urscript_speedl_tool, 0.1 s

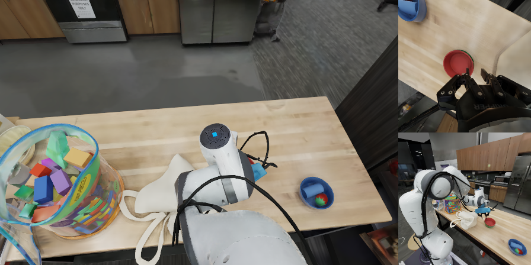R 99 731 281, 20 97 11, -83 23 -50, 41. Camera 826, 0 85 53, 100 0 0

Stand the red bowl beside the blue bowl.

speedl(in_tool([0.003, -0.001, 0.043, 0.00, 0.00, 0.00]), a=5)
rq_move(139)
